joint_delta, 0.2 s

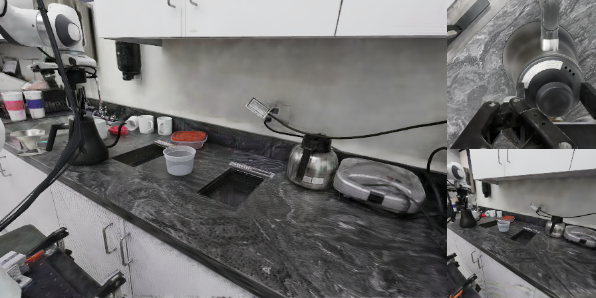R joints 40 5 2 -118 0 122 81, 420 376 179, -1 0 -100, 65 76 -1, 63. Camera 2 -500 379, 80 48 -35, 53 -85 6

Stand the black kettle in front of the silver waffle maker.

R500499500507500493501502
